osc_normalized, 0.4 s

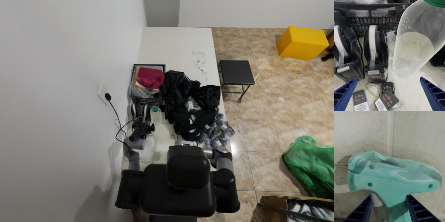R 181 -31 33, 0 0 -100, 6 -100 0, 53. L 431 222 182, 77 -12 -62, -14 -99 2, 103. Camera 8 45 1252, 44 2 -90, 3 -100 0

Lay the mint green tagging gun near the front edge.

[0.006, -0.006, -0.068, 0.001, -0.001, 0.003, 0.76, 0.000, 0.000, 0.000, 0.000, 0.000, 0.000, -1.00]
